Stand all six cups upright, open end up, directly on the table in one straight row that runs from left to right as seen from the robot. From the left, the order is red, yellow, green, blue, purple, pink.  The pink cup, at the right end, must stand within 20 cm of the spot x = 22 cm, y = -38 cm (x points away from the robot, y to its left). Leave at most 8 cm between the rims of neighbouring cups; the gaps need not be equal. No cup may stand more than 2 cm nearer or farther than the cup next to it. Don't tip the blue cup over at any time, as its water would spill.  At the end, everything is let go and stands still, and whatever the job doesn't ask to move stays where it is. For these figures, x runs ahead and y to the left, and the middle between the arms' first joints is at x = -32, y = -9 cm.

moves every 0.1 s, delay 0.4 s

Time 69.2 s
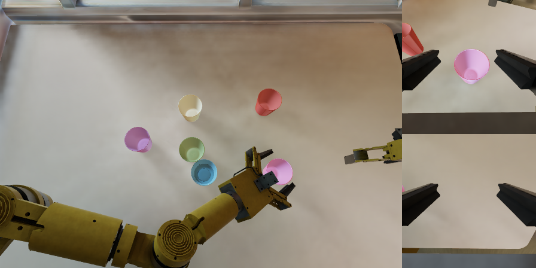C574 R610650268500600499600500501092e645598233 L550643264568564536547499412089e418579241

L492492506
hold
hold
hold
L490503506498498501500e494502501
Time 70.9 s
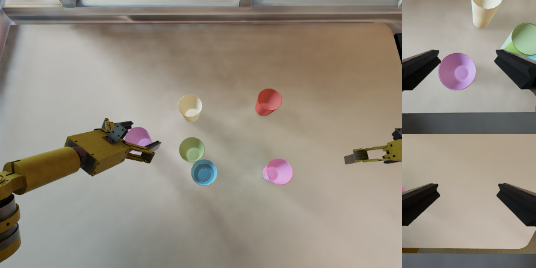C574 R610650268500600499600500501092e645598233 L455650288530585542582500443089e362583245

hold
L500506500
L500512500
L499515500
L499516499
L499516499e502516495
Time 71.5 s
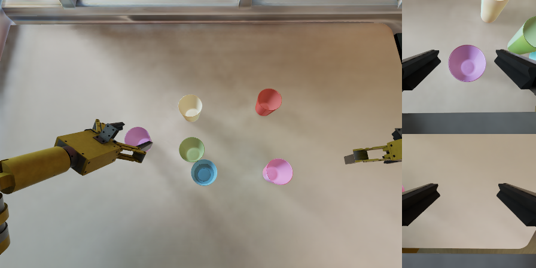C574 R610650268500600499600500501092e645598233 L451651288529586542583500444089e358585244

L499516499e503517495
L501512498
L500505499499500501473
L500501500500501501473
L501499500500501500480
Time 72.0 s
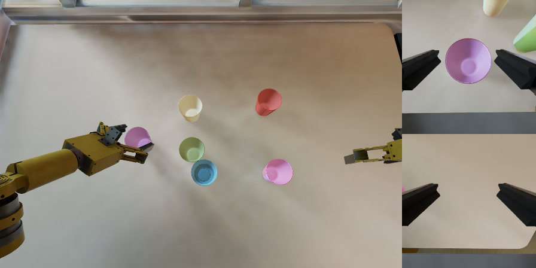C574 R610650268500600499600500501092e645598233 L450658288528586542583500445089e357589242

L500500500500500500490
L500500500500500500490
L500500500500500500490
L500489500
L500478500
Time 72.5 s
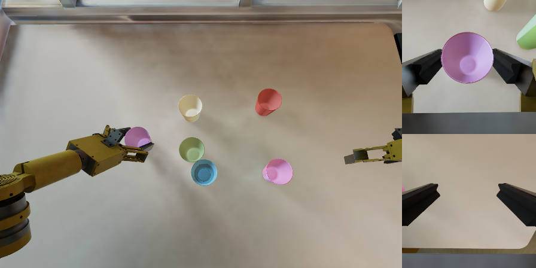C574 R610650268500600499600500501092e645598233 L450660288528587541583500444073e358590241

L517467497
L532463492e536489515
L542461488e545488515
L543462486
L542462487
L542461488
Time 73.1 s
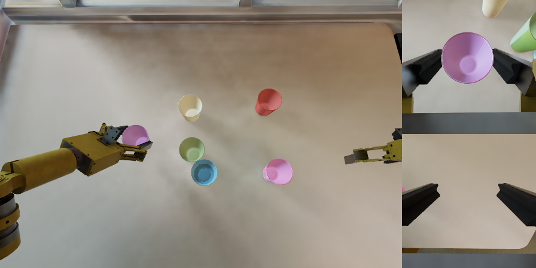C574 R610650268500600499600500501092e645598233 L453651287527587541584500445073e363586244

L542461487
L541461487
L526476492
L510491498
hold
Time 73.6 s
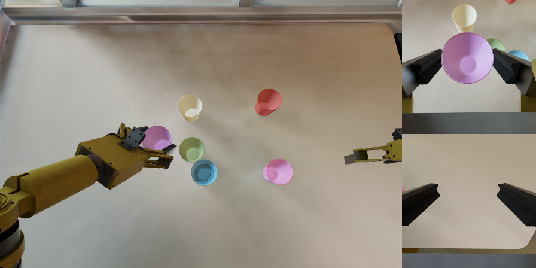C574 R610650268500600499600500501092e645598233 L473633280527587541584500445073e384576250

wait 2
L508502498500502500490e504500499
L527506493499506500490e517500498
L551511487498512501490e532499494
L570514481498516501490e545498490
L578515477498517500490e551498485
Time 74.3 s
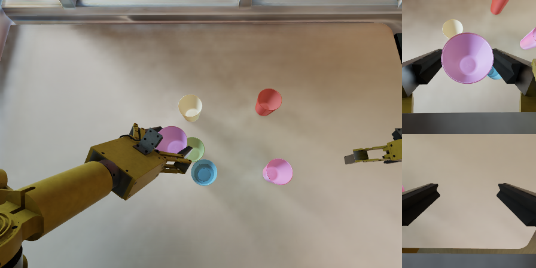C574 R610650268500600499600500501092e645598233 L482625277528586542583500444073e396569250

L578514475500517500490e551498482
L571511477501516499490e547498480
L557508480502513499490e537499482
L535505487502507499490e523499488
L514502493e510499494
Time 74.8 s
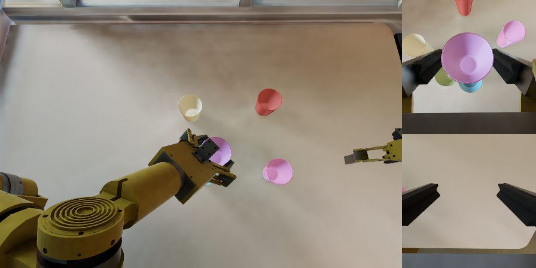C574 R610650268500600499600500501092e645598233 L512631270537587532567499425073e412569246

L503500498
hold
hold
hold
L500506500
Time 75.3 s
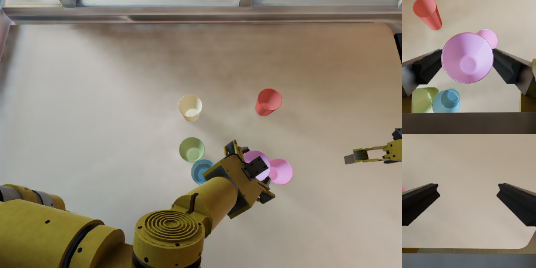C574 R610650268500600499600500501092e645598233 L532634263543586527554500416073e426568240

L500512500
L499515500
L499516500
L499516500e497500502
L499516499e497498502
L498514502
L499514501
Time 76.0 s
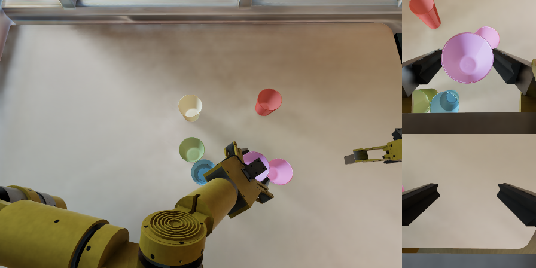C574 R610650268500600499600500501092e645598233 L532638263543586528554500416073e426570239

L499511500
L499511500
L500513500
L499516500e499501500
L499516500e499500501
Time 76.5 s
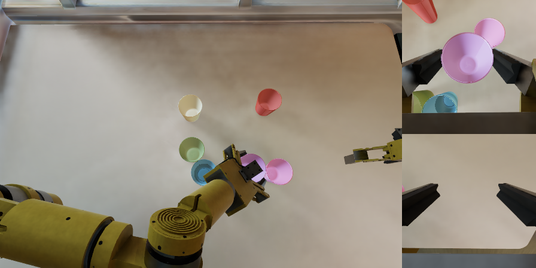C574 R610650268500600499600500501092e645598233 L532645263543586528554500416073e425572240

L498514502
L499514501
L499516500
L499516499
L499511500
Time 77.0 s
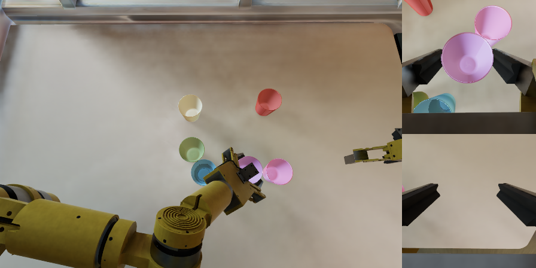C574 R610650268500600499600500501092e645598233 L532652263543586527554500416073e424574240

L499507500
L499505500
L499503500499500500518e501495501
L500502500499500500518e501494501
L499499503500499500515
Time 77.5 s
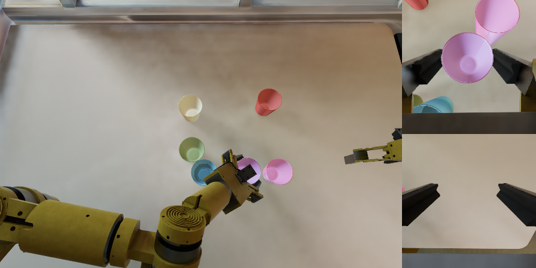C574 R610650268500600499600500501092e645598233 L532658262543586527554500416073e424577239

hold
hold
hold
hold
L500489500
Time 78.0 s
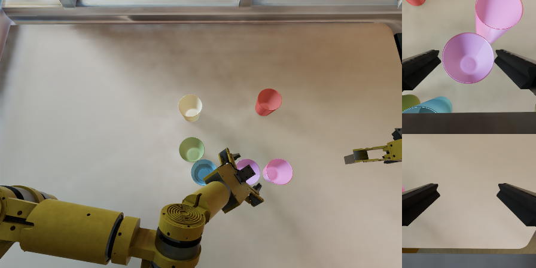C574 R610650268500600499600500501092e645598233 L532660262543586526554499416089e424577239

L500478500
L487467503
L474462505
L464463509
L460465510
L475480508
L492493505
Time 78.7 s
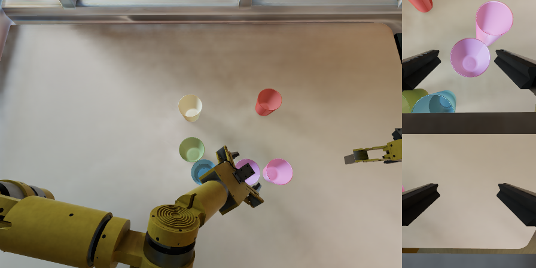C574 R610650268500600499600500501092e645598233 L528651262542587526554499416089e421572242

hold
hold
hold
L495498507e497501501
L479493529500495500500e484506504
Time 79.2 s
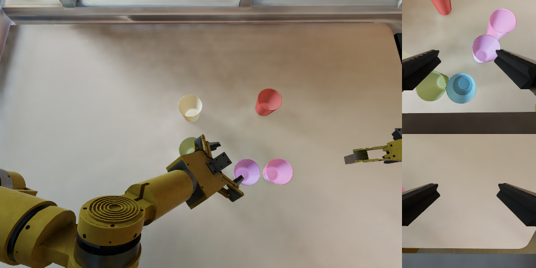C574 R610650268500600499600500501092e645598233 L516639266543586527555499416089e408567248

L454488557500489499500e466512507
L425487579499484499500e448518508
L393491592497480500500e435523505
L363497592496477501500e425525499
L411501552497485500500e453516497
L398505542497484501500e451515492
L352508543495480504500e435519485
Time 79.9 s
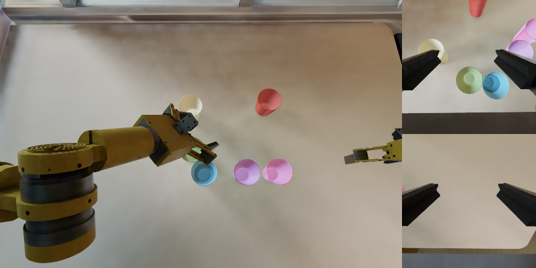C574 R610650268500600499600500501092e645598233 L488634296537587534569499428089e391573249

L391506529496484502500e453512488
L394507514496485502500e456511484
L366509504495484503500e447513476
L356510495494482503500e444511471
L389508487495486502500e458506476
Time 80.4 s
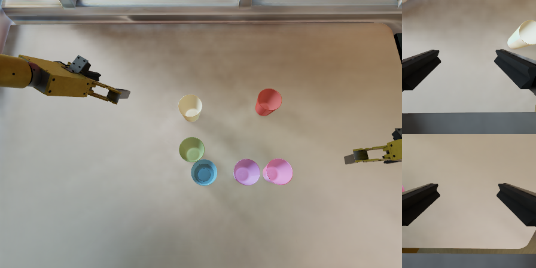C574 R610650268500600499600500501092e645598233 L432635320523590538587499450089e364581246

L434504489497491501500e475503485
L474502495498496501500e491501494
L494500499
L500499500
hold
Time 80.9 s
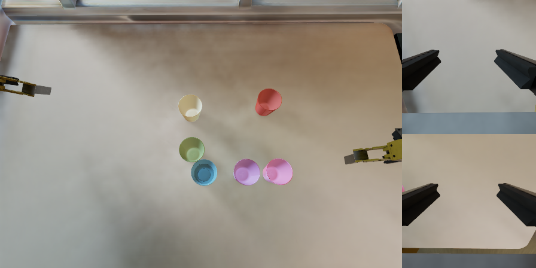C574 R610650268500600499600500501092e645598233 L372638320509593535597500475089e342586236

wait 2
R498502504501500500500e499501500
R494507514505502498500e497501501
R489512527509503496500e493502502
R482514540513503496500e490502503
R475513551518503496500e487503504
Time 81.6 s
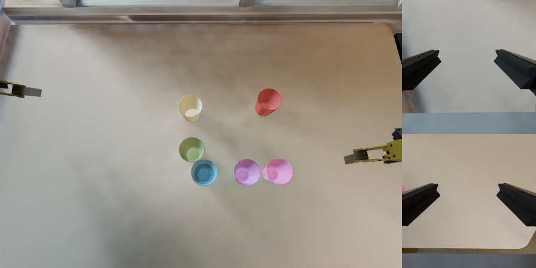C574 R610650268500600500600500501092e644598233 L370639319508594534597500475089e341586235

R468510558522501496500e485503504
R459503561524498497500e484502505
R450495560526495499500e484500506
R440486556527492501500e485500505
R433480547526489503500e485499505
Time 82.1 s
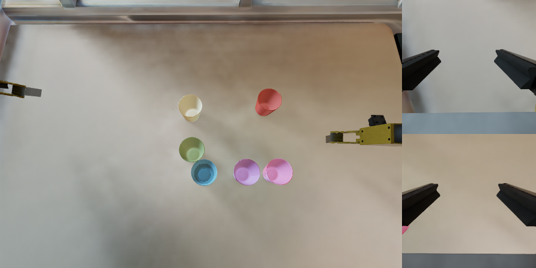C574 R602657288508597523600493494092e641599234 L370639319508594534597500475089e341586235

R428475535524487504500e486498505
R430474522520487504500e487497505
R436476511516487505500e489497505
R449481504512489504500e493498503
R470489501507494502500e495499502
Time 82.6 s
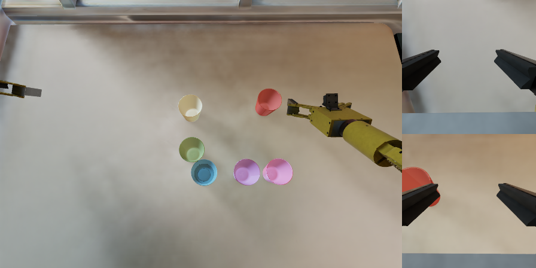C574 R570650320499572569600497504092e633599236 L370639319508594534597500475089e341586235

R488496500503498501500e497500501
R497499500
hold
hold
hold
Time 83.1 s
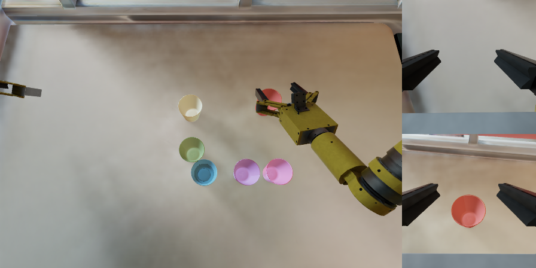C574 R549642323485558580598501518092e630599238 L370639319508594534597500475089e341586235

hold
R501506500
R501512500
R502515499
R502516499
R502516499
R502516499e503500499
R502513500e503497500
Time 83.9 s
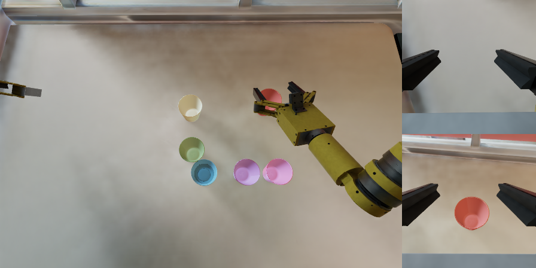C574 R547642323483556581598502519092e630599237 L370639319508594534597500475089e341586235

R502512501
R501513500
R500516499
R500517499
R500510499
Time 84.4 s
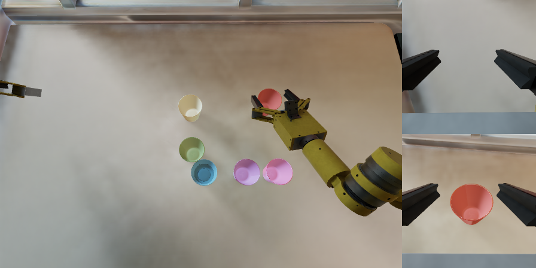C574 R548651323483557581598502519092e631601236 L370639319508594534597500475089e341586235

R501504499499500499471
R500500500499500500471
R500500500500500500478
R501500500500500500490
R500500500500500500490
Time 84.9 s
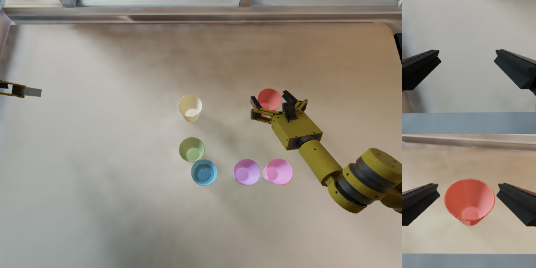C574 R549656324484556581598501519085e631603235 L370639319508594534597500475089e341586235

R500500500500500500490
R500489500
R500478500
R500464502
R500454502
R499448503
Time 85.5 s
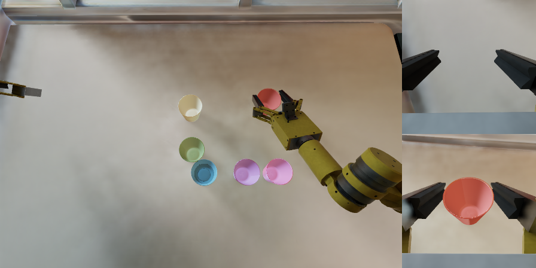C574 R549656323484557580598501518073e631603235 L370639319508594534597500475089e341586235

R499448503e499467515
R499448503e499465514
R500447504
R499467503
R499487502
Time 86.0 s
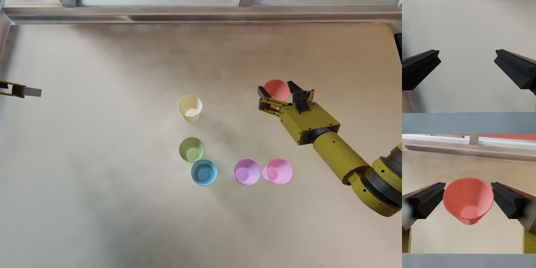C574 R549635323484558580598501518073e630593240 L370639319508594534597500475089e341586235

R500497500
R500500500
hold
hold
R495501500500498500490e498500501
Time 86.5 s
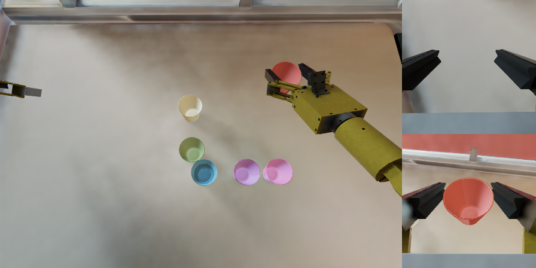C574 R549621324484557581598501518073e629583244 L370639319508594534597500475089e341586235

R480503499499495499490e490503502
R461506497498491498490e478506504
R439508492497487498490e467508505
R423510487496484499490e458510504
R408510481496480499490e450512502
R398510473496477499490e445512499
R391508464497476500490e440511495
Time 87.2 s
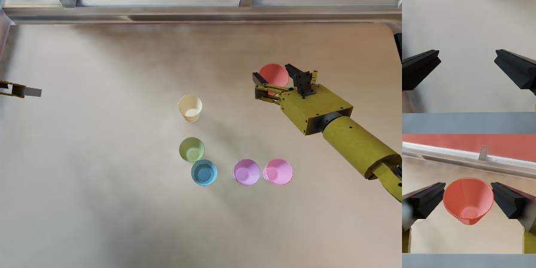C574 R538622323478558578596498528073e623585245 L370639319508594534597500475089e341586235

R388505455498476501490e437510490
R389502447498475502490e437508485
R393499441498476503490e439506481
R400497437499478504490e441504477
R408495433500479504490e446502475
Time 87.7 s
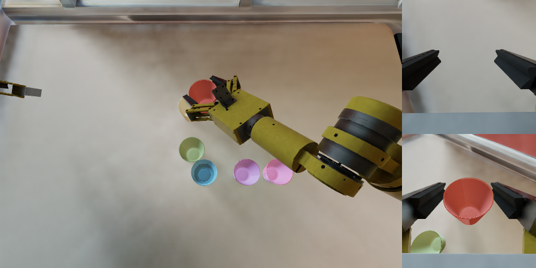C574 R483627309450563559575497567074e595590244 L370639319508594534597500475089e341586235

R420494435500481504490e452499474
R433492440500484504490e459497476
R446493448500487503490e467497478
R461494460500491503490e476497483
R478496475500495502490e487498490
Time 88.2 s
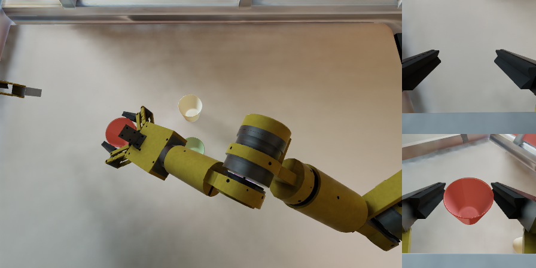C574 R435625279427559534542499591074e568592234 L370639319508594534597500475089e341586235

R492499490e494499496
R498500498
hold
hold
hold
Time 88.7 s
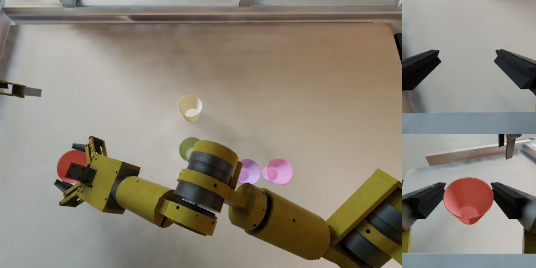C574 R418622262421556524529500596074e556591227 L370639319508594534597500475089e341586235

R500506500
R500512500
R500516500
R500516499
R501516499e504502502
R501516500e505501503
R502514502
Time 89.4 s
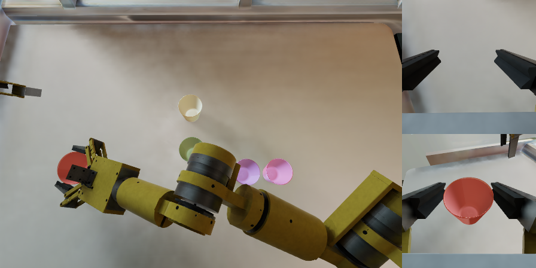C574 R417625262420556524529500596074e557593226 L370639319508594534597500475089e341586235

R501513501
R500515500
R501516500
R501516499
R501516499
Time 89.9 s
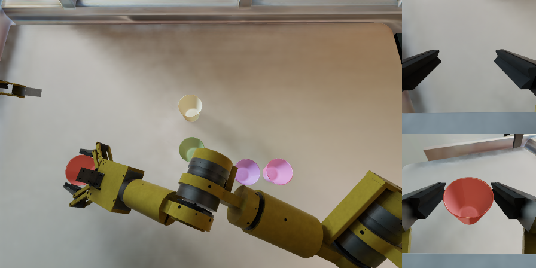C574 R417632261420556524529500596074e558595226 L370639319508594534597500475089e341586235

R501516500e502501501
R501515500e502500502
R501514501
R500514500
R501516500
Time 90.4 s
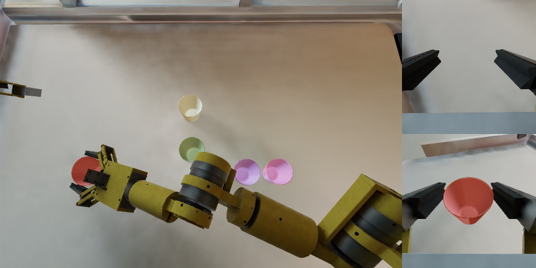C574 R417641261420556523529501596074e559598224 L370639319508594534597500475089e341586235

R501516500
R501516500
R500516499
R500514499
R500510499
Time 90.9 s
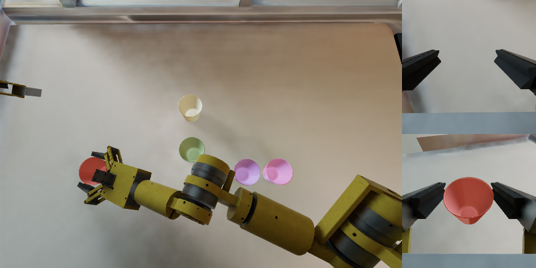C574 R418646262421556524529500596074e559599224 L370639319508594534597500475089e341586235

R500507499
R500503499499500500518
R500501500499500500518
R501500500500500500515
hold
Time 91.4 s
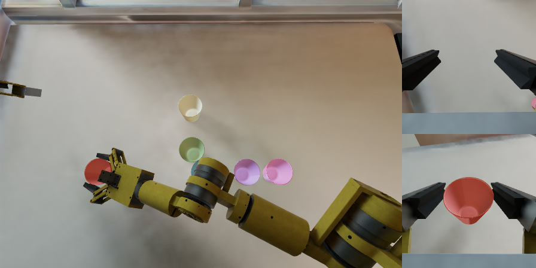C574 R418653262421556524529500596073e559601222 L370639319508594534597500475089e341586235

hold
hold
hold
R500489500
R500478500
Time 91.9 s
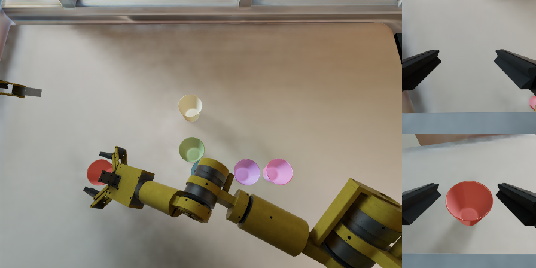C574 R417653262421556524529501596090e559601222 L370639319508594534597500475089e341586235

R510467510
R522462519
R531464527e527485528
R533466530e529484528
R522481522
R508494510
